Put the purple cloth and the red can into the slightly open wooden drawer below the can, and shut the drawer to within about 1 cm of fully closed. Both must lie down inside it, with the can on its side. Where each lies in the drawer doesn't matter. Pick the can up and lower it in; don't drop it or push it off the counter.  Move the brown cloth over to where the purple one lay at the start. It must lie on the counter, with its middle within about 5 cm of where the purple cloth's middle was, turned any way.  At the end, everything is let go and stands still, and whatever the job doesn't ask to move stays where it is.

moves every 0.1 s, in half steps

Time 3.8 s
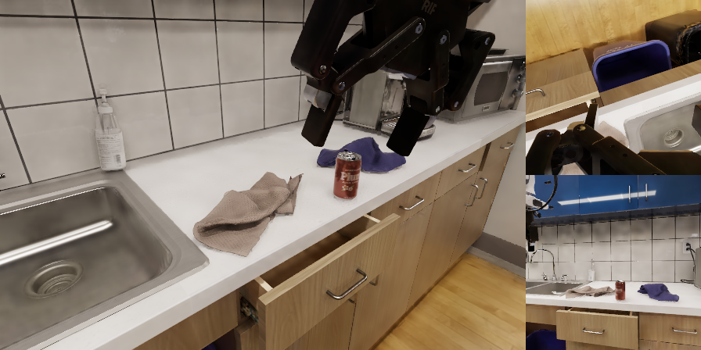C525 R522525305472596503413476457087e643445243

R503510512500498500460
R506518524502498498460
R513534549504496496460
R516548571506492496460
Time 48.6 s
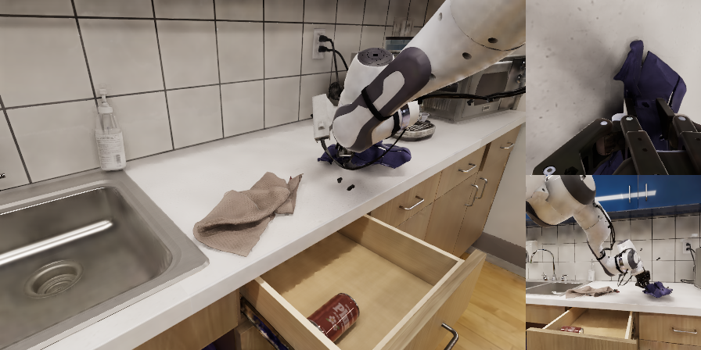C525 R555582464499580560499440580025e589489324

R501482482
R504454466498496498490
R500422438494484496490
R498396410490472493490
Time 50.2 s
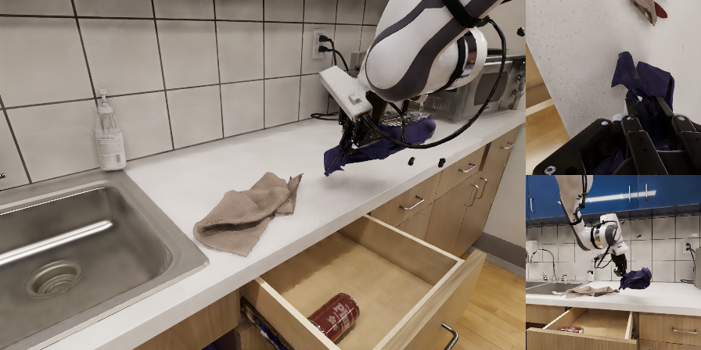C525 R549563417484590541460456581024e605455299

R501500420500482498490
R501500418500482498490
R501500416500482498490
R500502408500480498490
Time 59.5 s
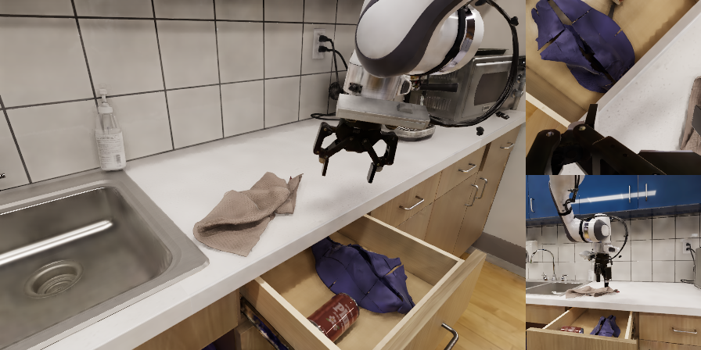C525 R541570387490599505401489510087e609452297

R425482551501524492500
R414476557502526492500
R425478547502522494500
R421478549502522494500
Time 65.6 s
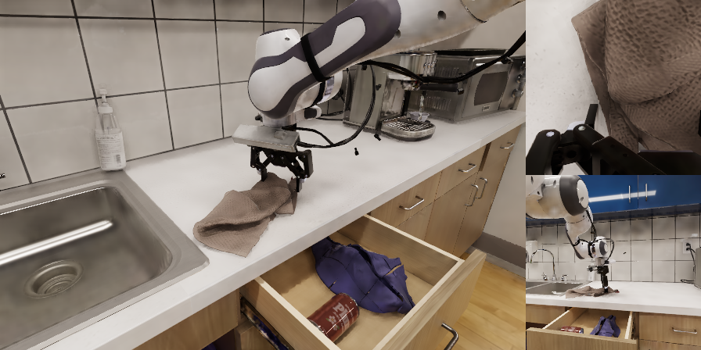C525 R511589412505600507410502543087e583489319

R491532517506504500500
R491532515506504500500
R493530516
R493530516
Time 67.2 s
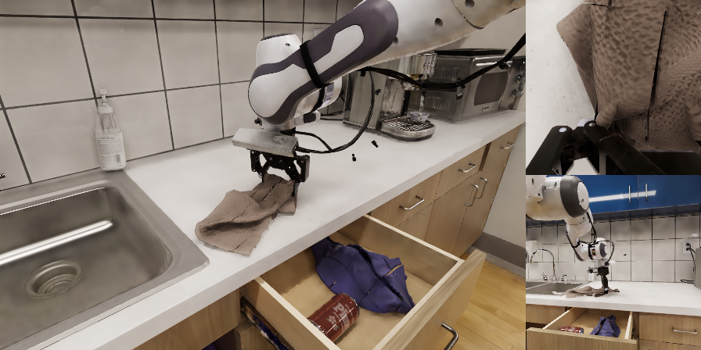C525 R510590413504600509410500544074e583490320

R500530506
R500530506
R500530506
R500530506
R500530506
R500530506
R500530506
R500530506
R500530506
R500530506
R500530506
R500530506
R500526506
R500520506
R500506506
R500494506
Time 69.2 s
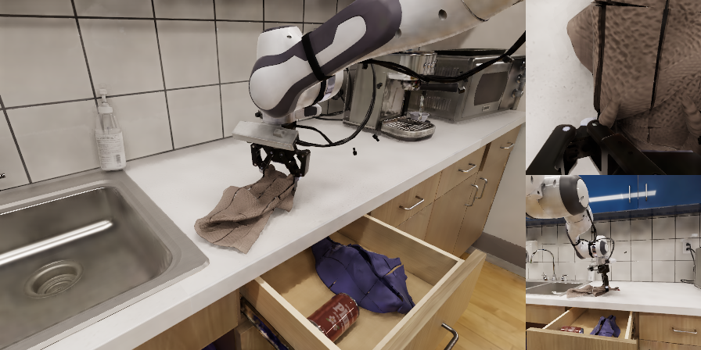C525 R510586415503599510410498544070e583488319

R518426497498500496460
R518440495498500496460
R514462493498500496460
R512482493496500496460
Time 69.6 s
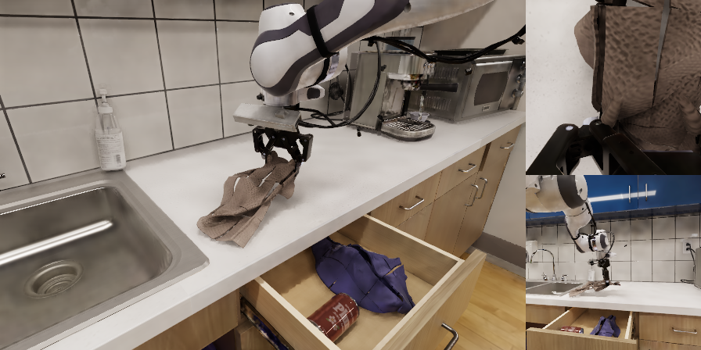C525 R511578415504599511411498545067e584485318

R510492493
R510494495
R508492495
R508492497
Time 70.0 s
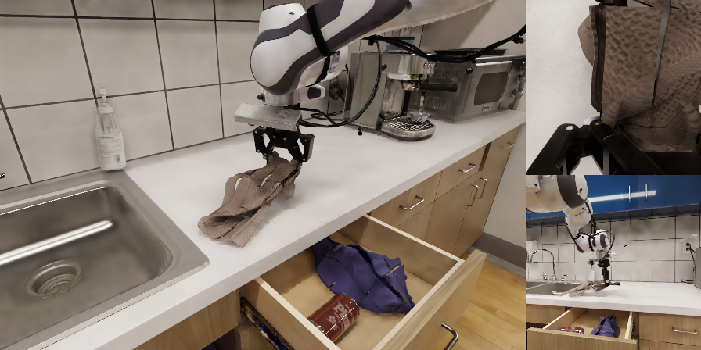C525 R512578414504599510411500545067e585484318

R506492496
R502492498
R500492500
R498494500
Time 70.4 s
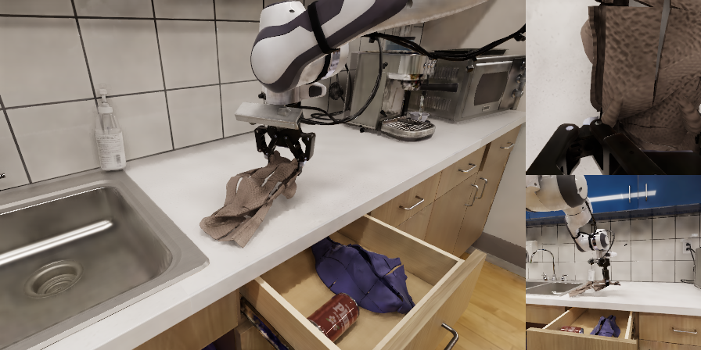C525 R513577414505599509411501546067e585484318

R498498502
hold
hold
hold
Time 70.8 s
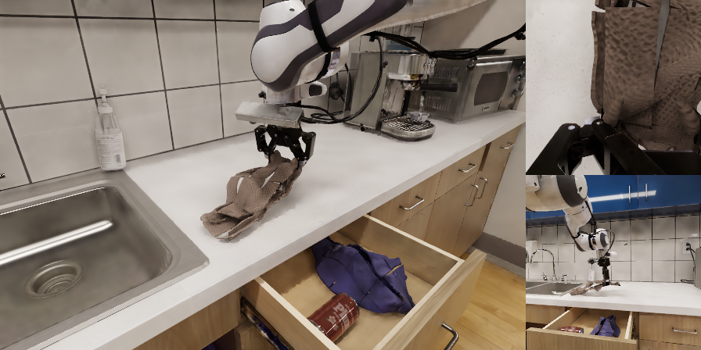C525 R513577414505599509411501545065e585484318

R496500502502498500460
R498502502502500500460
R500502502502500500460
hold
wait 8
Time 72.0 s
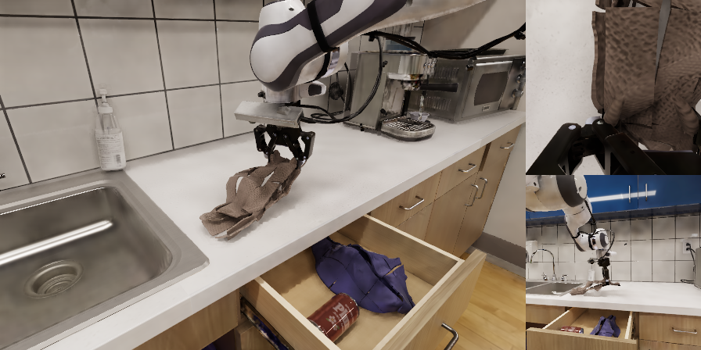C525 R513576414505599509410500545064e585484317

hold
hold
hold
hold
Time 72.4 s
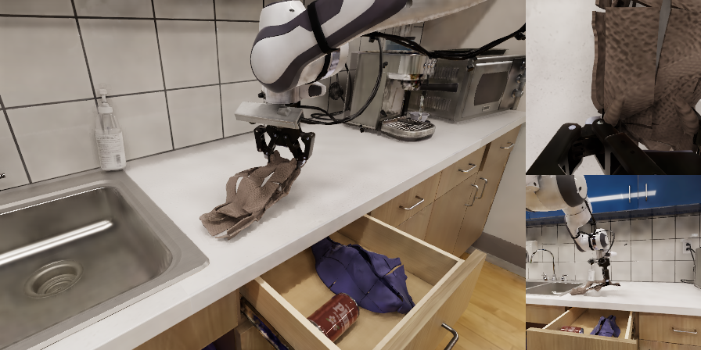C525 R513577414505599510410500545064e585484317

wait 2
R514490505500504500490
R525482512500506500490
R549466523502512502490
R566454530502518502490
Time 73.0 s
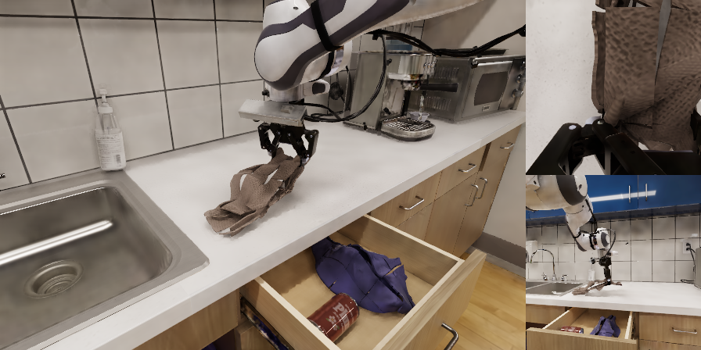C525 R516575417506599511412500547063e586483317

R574448533502520504490
R580454533500522506490
R580462531500524506490
R578470529499526508490
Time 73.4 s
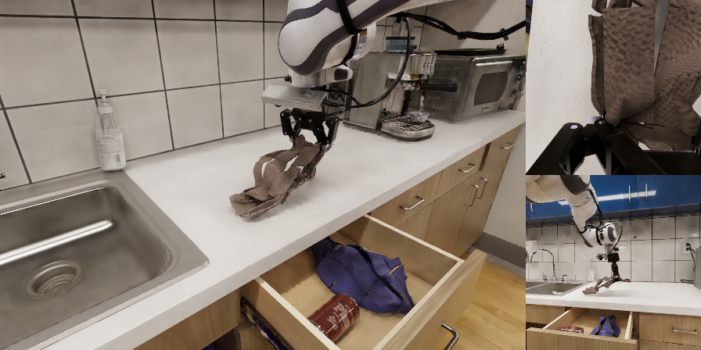C525 R529569424507599512417499555062e591478318

R578480529499528508490
R576486529501528510490
R576490531501528510490
R553492519499520508490
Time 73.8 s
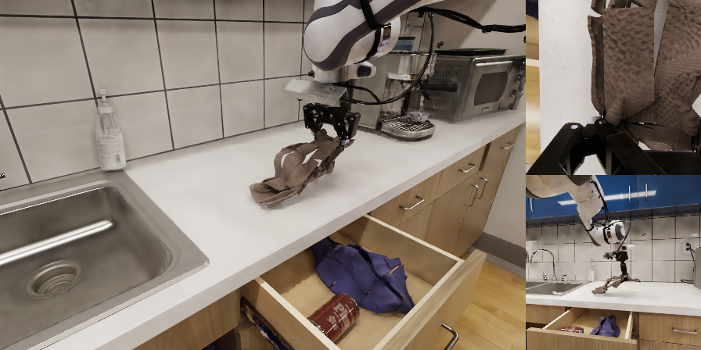C525 R542568430507599514424496565062e595476318

R553492521499522508490
R555492525499524508490
R564492532501526510490
R549492525501520510490
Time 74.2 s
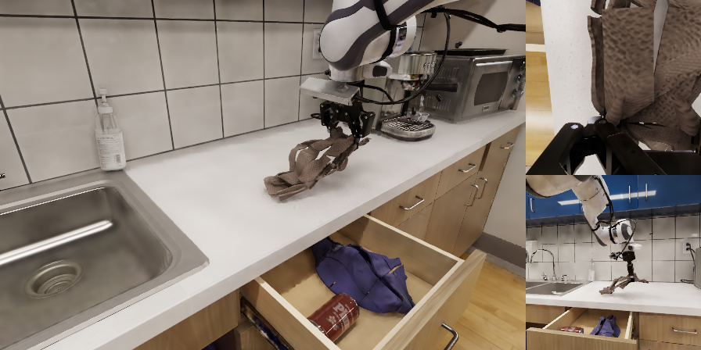C525 R551568434507599514431495572061e597475319

R550494527501520510490
R554494531501522510490
R562494538501526510490
R544494529499520508490
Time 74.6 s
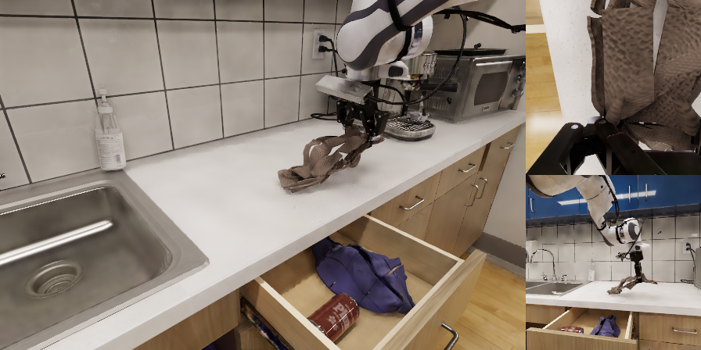C525 R563567440507599516439492579061e601475321

R546496535501522508490
R545498543501522508490
R553500553503526510490
R537502546501520510490
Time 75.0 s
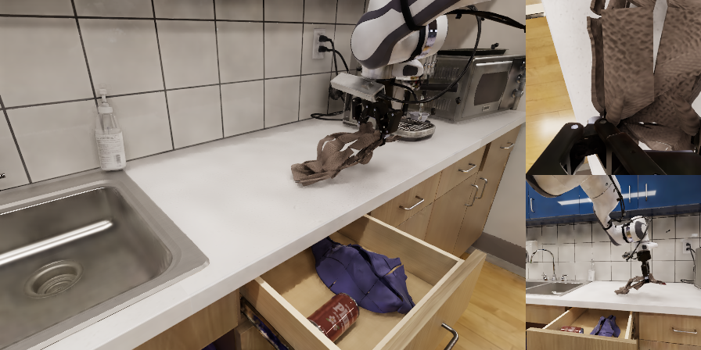C525 R573567445507598516448490585061e603475322

R539506557503520508490
R540508565503522508490
R545510575503526508490
R530508562503520508490
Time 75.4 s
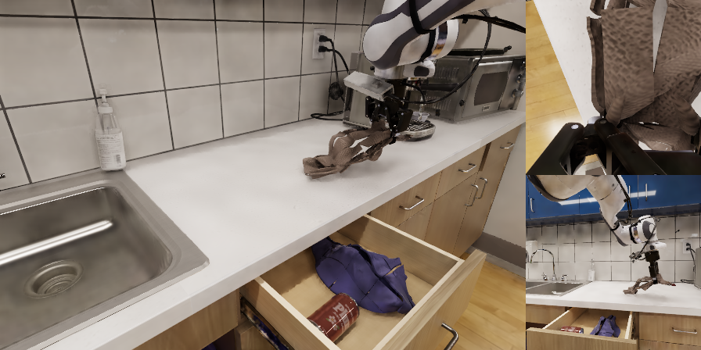C525 R581567450507598517456488589061e606477325

R532516564503518508490
R534520566503520508490
R530520562503518508490
R532530568505518510490
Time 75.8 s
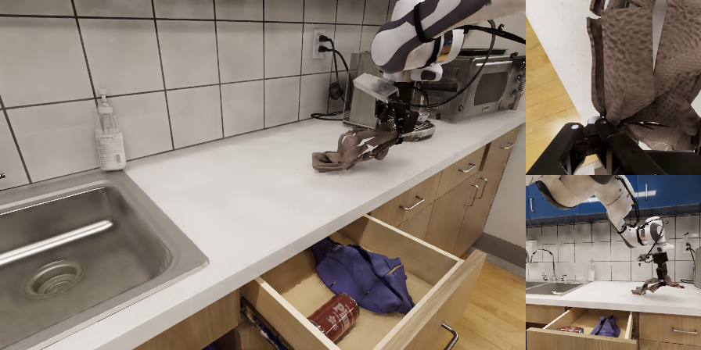C525 R589569457507598519464485592061e608482329

R532542570507516510490
R524554568511512511490
R514562563511510509490
R505558550510506507490
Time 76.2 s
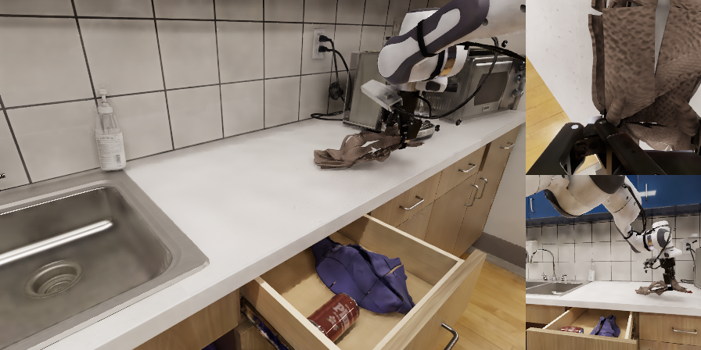C525 R595576464506597523470480593061e610488333

R497554542508504506490
R494548536508504506490
R492544532506504506490
R492540530504502506490
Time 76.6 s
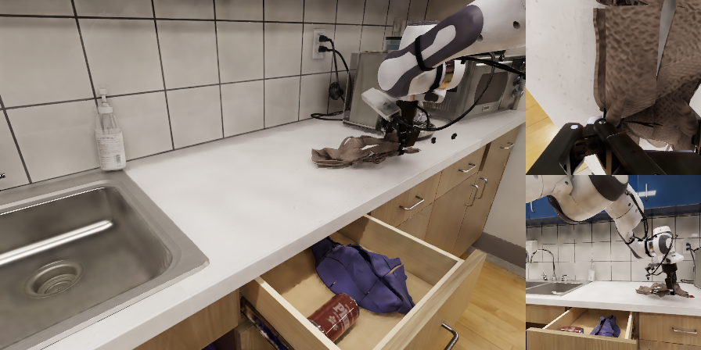C525 R596581467505596526471476593062e610491335

R492538528504502506490
R492532526504502506490
R493532524504502506490
R493532524504502506490
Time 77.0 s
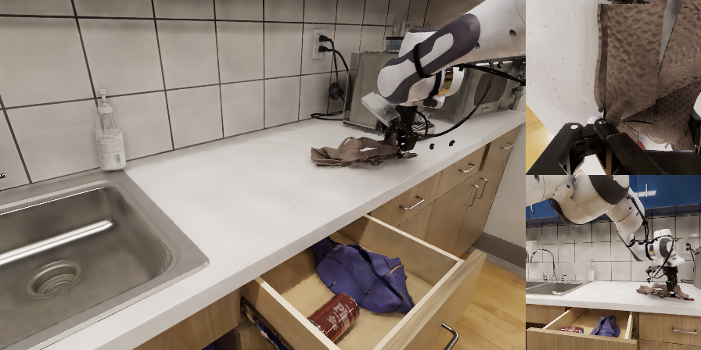C525 R597584469505596528471475592062e610493335

R493532524504502506490
R491526521502502506490
R491524517500502506460
R491530511498502506460
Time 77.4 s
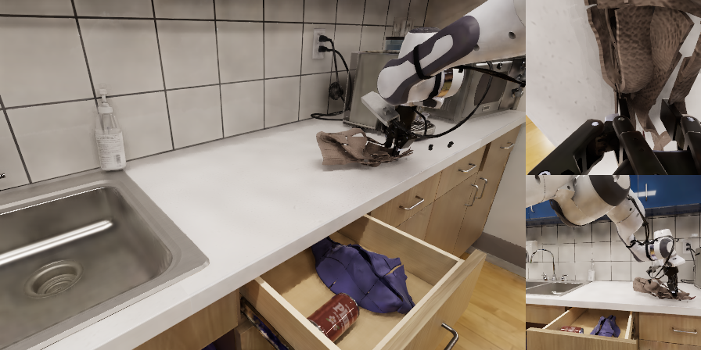C525 R597583471505595530471472592036e610494336

R492534507498502506464
R492542503496502506474
R492548498494502506484
R492550496494502506490
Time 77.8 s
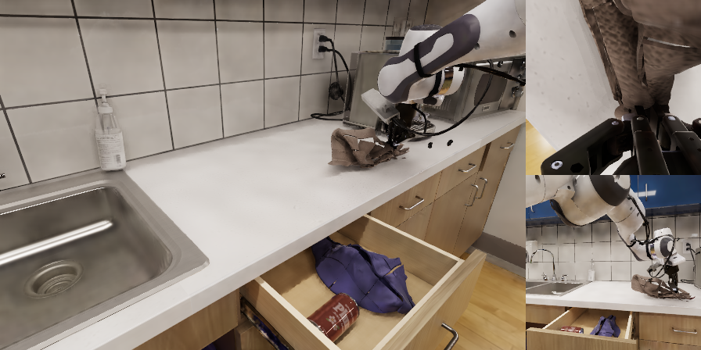C525 R597581472504595532471470591010e610494336

R492550496492502505490
R492550496492502505490
R492550496492502505490
R492550496492502505490
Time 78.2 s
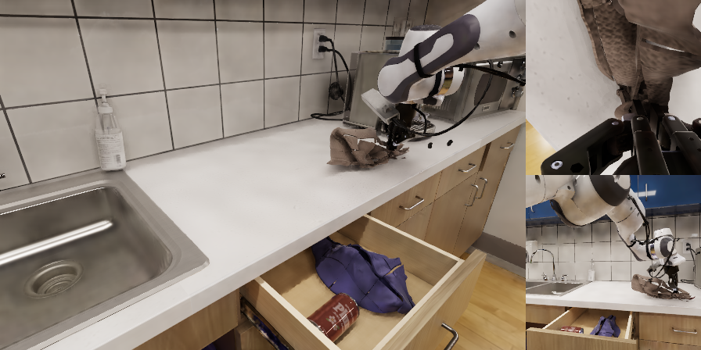C525 R597581472504595532471470591010e610494336

R492548496492502505490
R492548496492502505490
R492548496492502505490
R492548496492502505490
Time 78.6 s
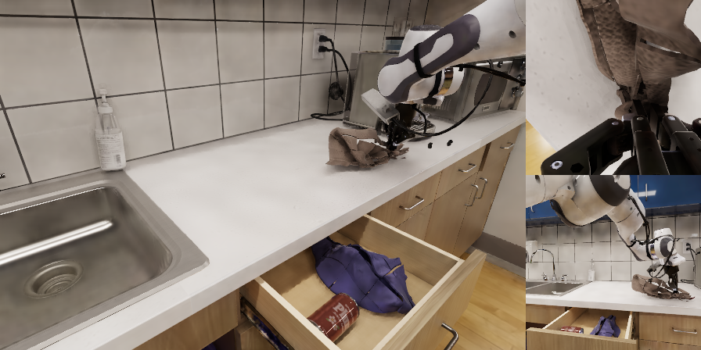C525 R597581472504595532471470591010e610494336

R492548496492502505490
R492548496492502505490
R492548496492502505490
R492548496492502505490
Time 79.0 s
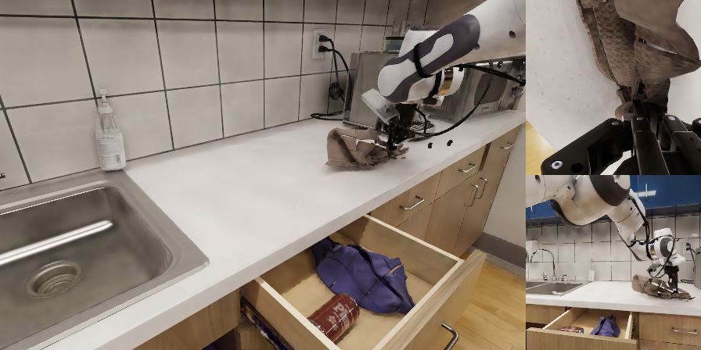C525 R597581472504595532471470591010e610494336

R492548496492502505490
R492548496492502505490
R492548496492502505490
R492548496492502505490
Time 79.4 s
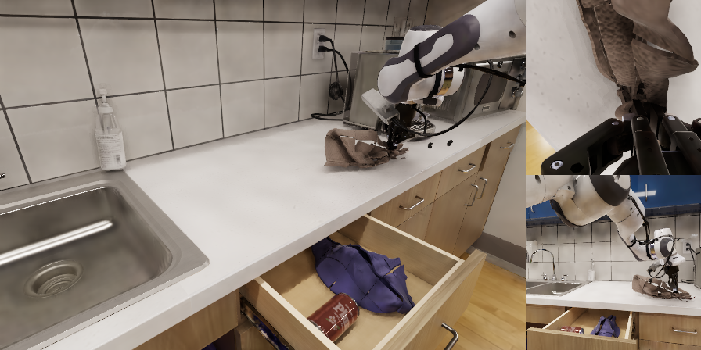C525 R597582472504595532471470591010e610494336

R492548496492502505490
R492548496492502505490
R492548496492502505490
R492548496492502505490
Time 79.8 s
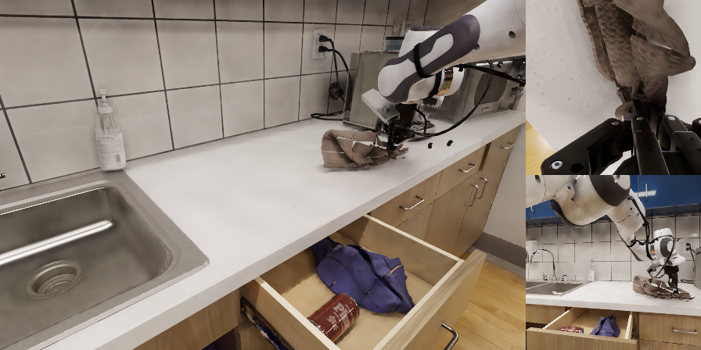C525 R597582472504595532471470591010e610494336

R492548496492502505490
R492548496492502505490
R492548496492502505490
R492548496492502505490
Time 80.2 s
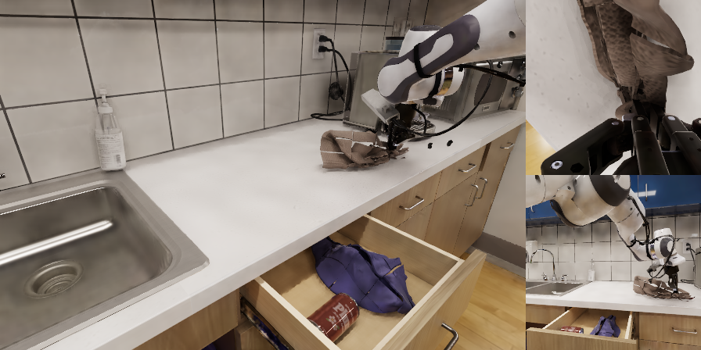C525 R597582472504595532471470591010e610494336

R492548496492502505490
R492548496492502505490
R492548496492502505490
R492548496492502505490
R492548496492502505490
R492548496492502505490
R492548496492502505490
R492548496492502505490
R490546499494502506490
R490546501496502506490
R485544509499502508490
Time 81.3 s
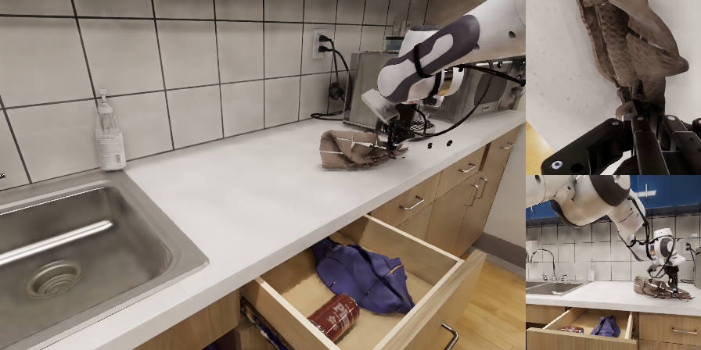C525 R597582472504594532471470591009e610494336

R483542517503502508490
R481540519505502508535
R481538519505502508535
R481536517505502508534
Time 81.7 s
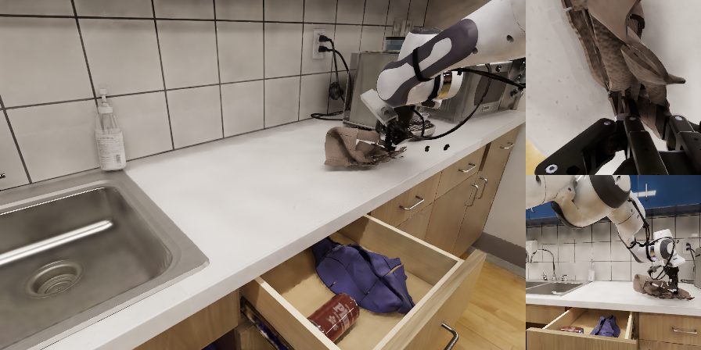C525 R596582475503593537471466589025e610495336

R481534515503502510525
R482514505503502510516
R482496495501502510506
R483468481499502508500
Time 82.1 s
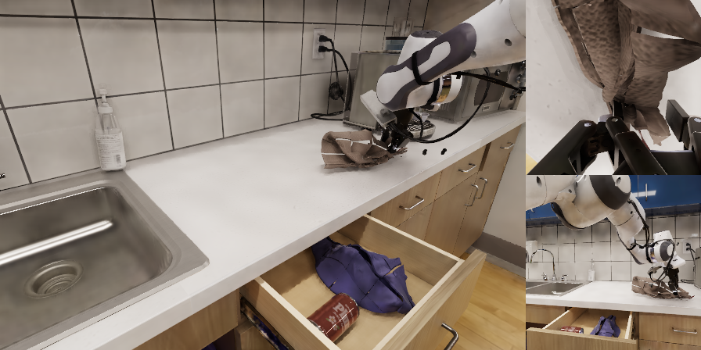C525 R595582476502592539472463588045e610495336

R484444467498502508500
R481422453496500508500
R480410443492498505500
R467406426484492503540
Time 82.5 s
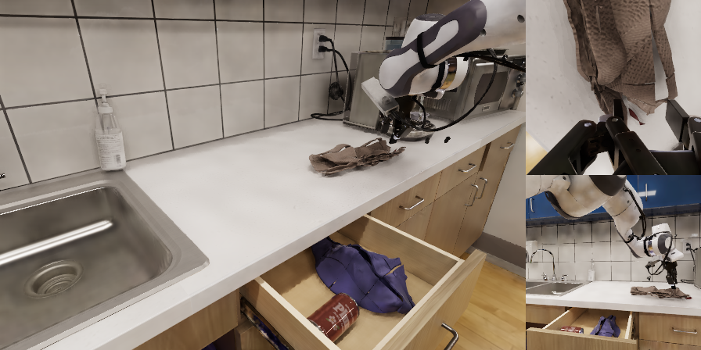C525 R593572473501592540472462588047e610487333

R457410411476486500540
R440410396466476498538
R431410387460470497529
R425414389458466495519
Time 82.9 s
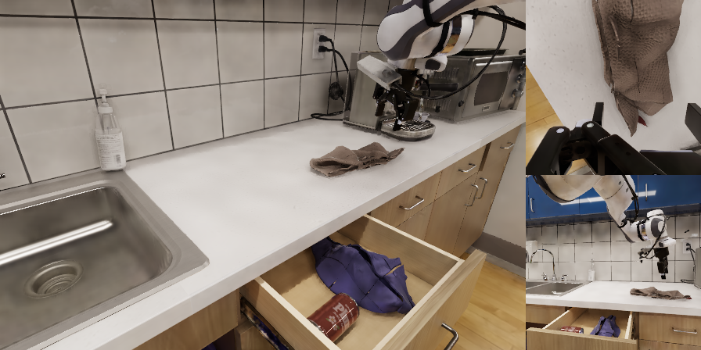C525 R586560462499596529465473590077e609478327

R424414397460466495510
R441432422468472496500
R455448447476478498500
R476472472484484499500
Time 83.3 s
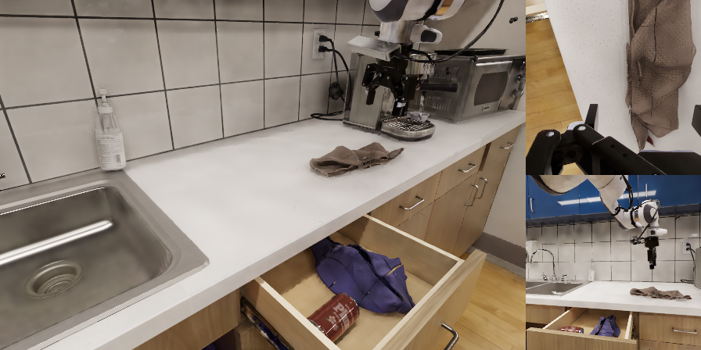C525 R576549449498599513453488588087e608474324

R489488487490490499500
R494494496492492499500
R494496498494494500500
R494496500494494502500
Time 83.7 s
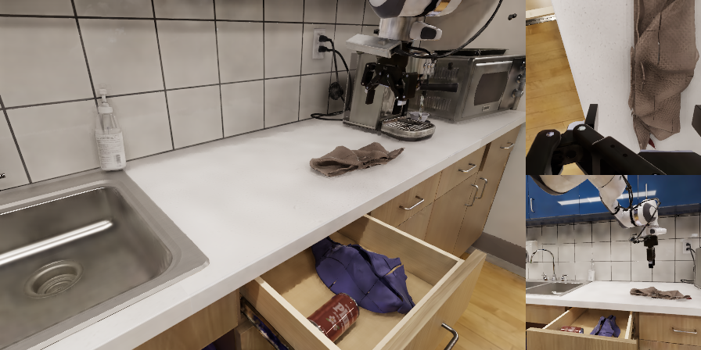C525 R576548447499599510451490587087e608474324

R494494502494494502500
R494494504496496502500
R493492510
R495492510
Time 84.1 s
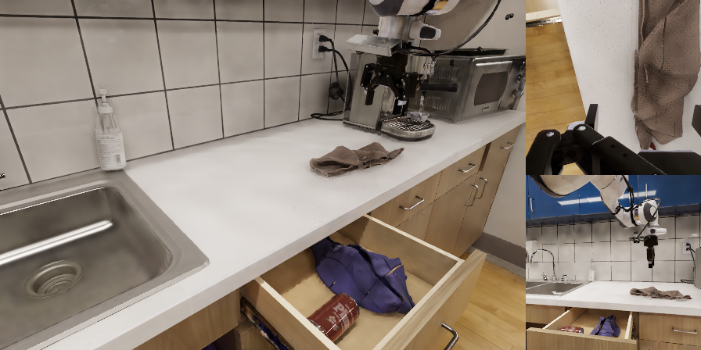C525 R575548446498600508450492586087e608476325

R496494508
R498496504
hold
hold
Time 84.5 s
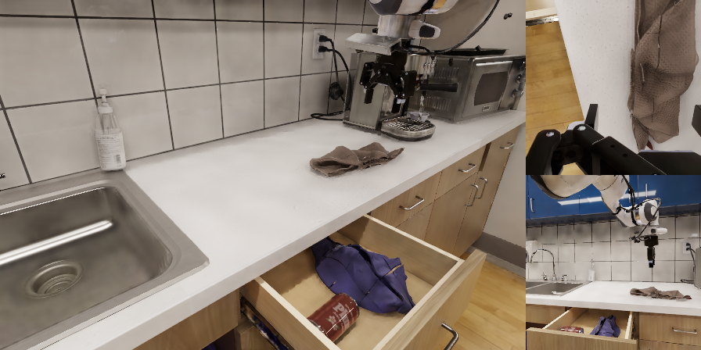C525 R575548447498600508449492586087e608477326

hold
hold
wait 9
R501504484500494500460
R504508470500488500460
